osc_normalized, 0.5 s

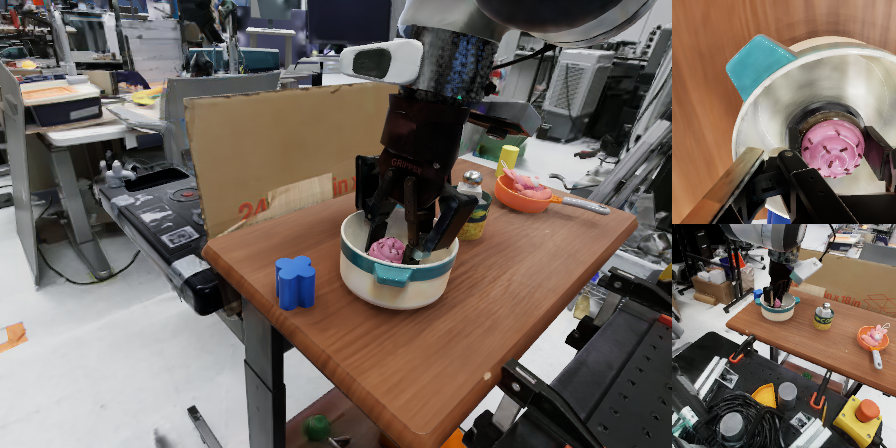R 503 156 36, -1 14 -99, -100 0 1, 50. Camera 268 428 264, 68 -55 -48, -60 -79 6

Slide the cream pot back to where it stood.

[-0.002, 0.017, 0.022, 0.000, 0.000, 0.000, 0.79]
